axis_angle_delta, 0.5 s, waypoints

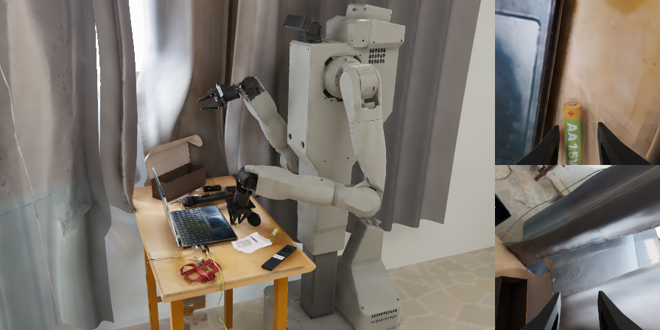R 477 -179 430, 95 -9 -31, 22 -51 83, 31. L 424 75 14, 14 -25 -96, -98 -16 -10, 31. Camera 976 1694 874, -33 -88 -34, -94 35 0

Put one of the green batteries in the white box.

right position: 0.0 0.0 -0.1; rotation: -0.93 0.29 -0.22 0.4; gripper: 3.2
left position: -0.1 0.0 -0.1; rotation: 0.72 -0.10 -0.68 0.3; gripper: 1.4
